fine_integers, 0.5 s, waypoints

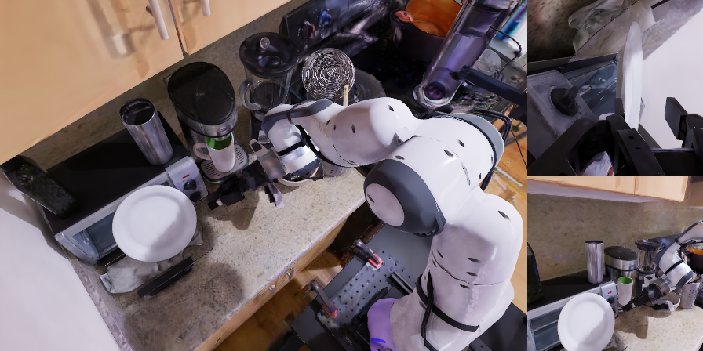R 569 152 136, 27 93 -25, -65 37 66, 44. Camera 202 303 1006, 33 -32 -89, -70 -72 0
56870,15165,13606,-5408,20101,13681,4368

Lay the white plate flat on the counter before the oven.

58708,19243,12030,-5389,20113,13722,4433
